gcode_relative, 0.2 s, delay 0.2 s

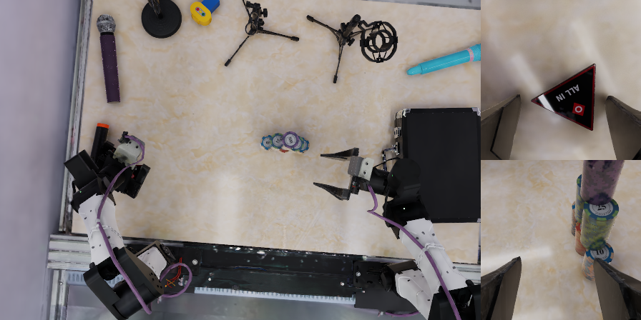R 265 -82 145, 17 97 -16, 98 -18 -3, 66. L 233 421 17, 45 -24 -86, -46 -89 0, 82. Camera 217 116 1281, 5 0 -100, 7 -100 0

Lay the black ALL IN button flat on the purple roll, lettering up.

T2 G91 G1 X0.0 Y0.0 Z0.0 A0.3 B0.0 C-0.1 S81.9
